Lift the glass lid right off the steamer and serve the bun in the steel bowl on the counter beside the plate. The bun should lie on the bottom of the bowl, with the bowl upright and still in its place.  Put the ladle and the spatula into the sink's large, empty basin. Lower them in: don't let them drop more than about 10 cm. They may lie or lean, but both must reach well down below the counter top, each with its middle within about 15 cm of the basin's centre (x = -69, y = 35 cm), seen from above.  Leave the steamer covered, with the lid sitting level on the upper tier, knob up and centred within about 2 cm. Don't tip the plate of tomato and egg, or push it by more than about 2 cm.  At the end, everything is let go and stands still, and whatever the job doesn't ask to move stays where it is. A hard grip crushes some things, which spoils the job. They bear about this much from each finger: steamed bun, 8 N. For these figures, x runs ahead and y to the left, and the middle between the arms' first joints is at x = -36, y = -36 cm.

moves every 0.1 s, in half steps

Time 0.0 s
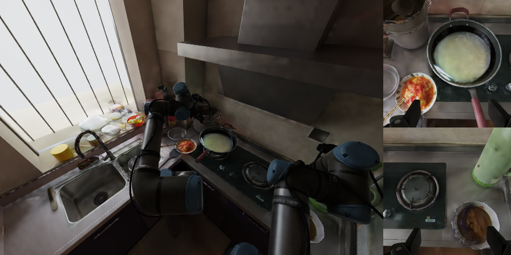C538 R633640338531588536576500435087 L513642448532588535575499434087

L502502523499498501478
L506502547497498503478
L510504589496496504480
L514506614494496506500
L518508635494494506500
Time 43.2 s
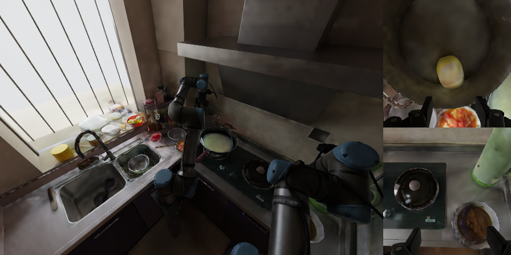C538 R633640338531588536576500435087 L527676542498600491578496437060

L521508519
L510504507
L504500499
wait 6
L500524500
L500548500
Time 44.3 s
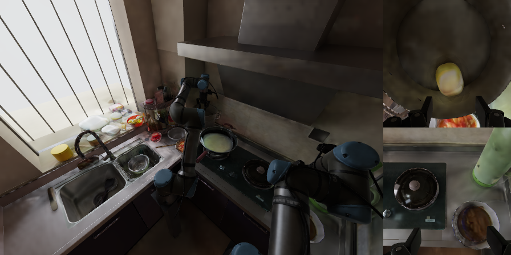C538 R633640338531588536576500435087 L529679544498600490578495437060

L500568497
L500564497
L499560496
L499552496
L499540496
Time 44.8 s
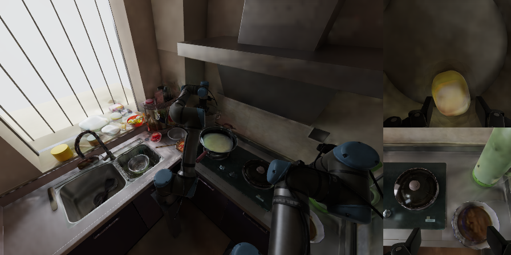C538 R633640338531588536576500435087 L528694543498600490578495437060

L499530496
L499526496
L499526496
L500526497
L500524497
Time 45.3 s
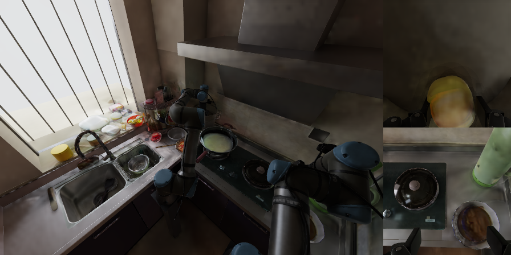C538 R633640338531588536576500435087 L528701542498600490578495437060

L499512499
hold
L500494500
L500494500
L500494500
hold
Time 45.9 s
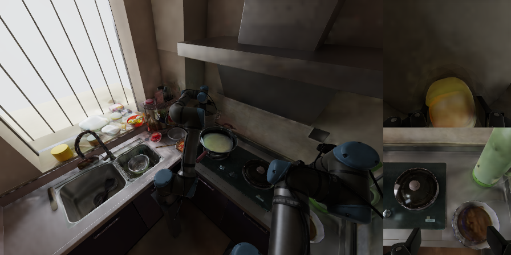C538 R633640338531588536576500435087 L528703542498600491578495437060

hold
hold
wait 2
L500500500499500501482
L500500500499500501482
L499502501499500501483
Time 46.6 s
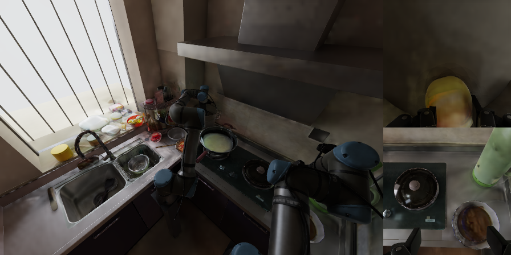C538 R633640338531588536576500435087 L528702542498600490578496437043

L500506500
L500506500
hold
hold
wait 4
L505498509501504499500
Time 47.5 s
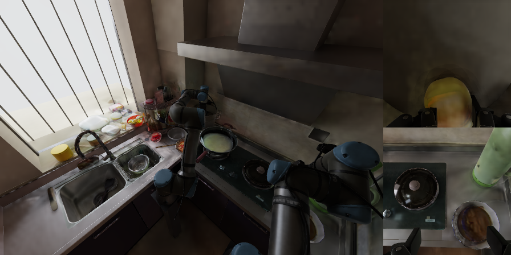C538 R633640338531588536576500435087 L528702542498599490578496437042

L511496517503508497500
L512496519504512496500
L508498514506514494500
L505500509506516494500
L504498507506516494500
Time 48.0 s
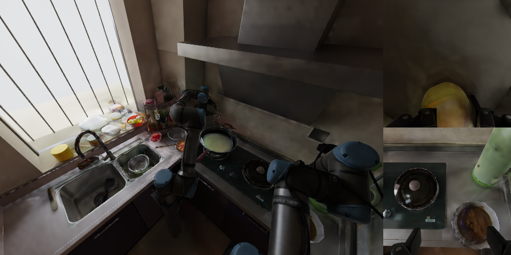C538 R633640338531588536576500435087 L531703545500600493571495429042

L500496506503510497500
L498496504
L499496501
hold
hold
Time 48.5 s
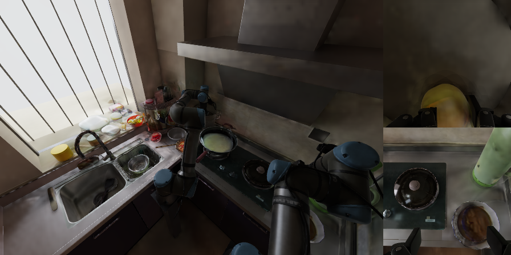C538 R633640338531588536576500435087 L531702545501600494568495427042

L499500501501500499523
L499500501501500499523
L499498501501500499522
L500494500500500500510
L500496500
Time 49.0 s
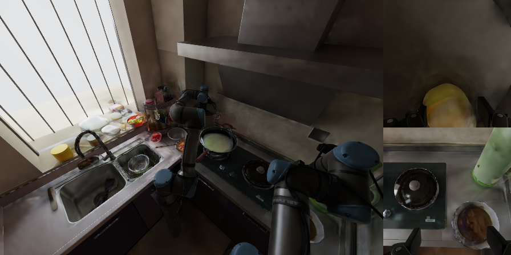C538 R633640338531588536576500435087 L531702545501600494568495427065

hold
hold
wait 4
L497500500501488501500
L496502498503478506500
L492500497504468507500
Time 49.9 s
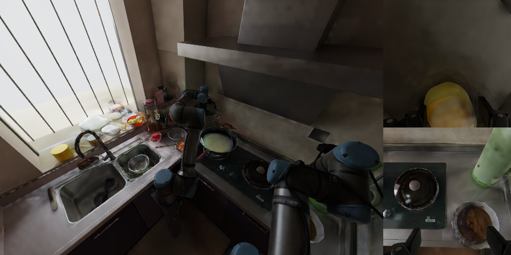C538 R633640338531588536576500435087 L530703545500600495575497433065

L493498498504466507500
L494498497504464507500
L494498497504464507500
L494498497503470506500
L496498498503476506500
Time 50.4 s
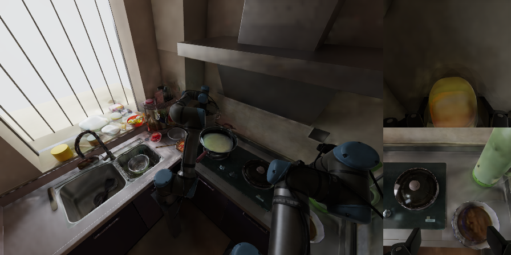C538 R633640338531588536576500435087 L528703545495600497590503456065

L499498499501488504500
hold
hold
hold
L500498497498494504494
L499498496498486507494
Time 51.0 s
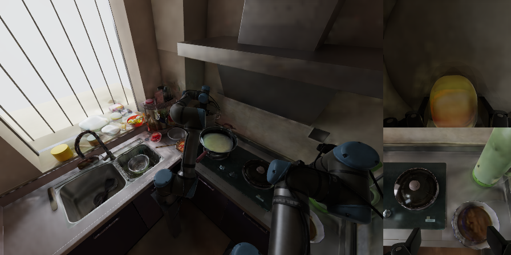C538 R633640338531588536576500435087 L528702544493600497592506461062

L497498494497482511495
L497500494497480511500
L497498494496482510500
L499500493496482510500
L499500496497490506500
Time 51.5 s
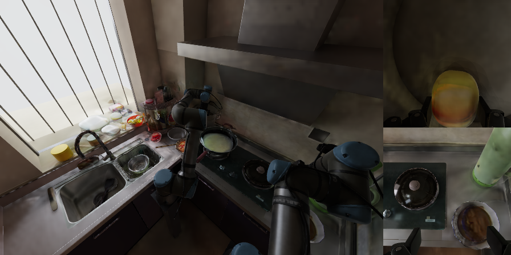C538 R633640338531588536576500435087 L527702543485599493596512474060

hold
hold
hold
hold
L500500500500500500487
L500500500500500500487
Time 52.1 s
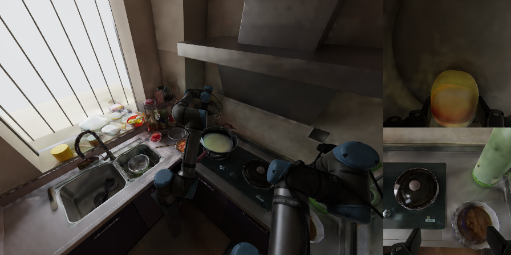C538 R633640338531588536576500435087 L527702543485599492596513475053

L500500500500500500488
hold
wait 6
L503478503
L507456504
L510436504
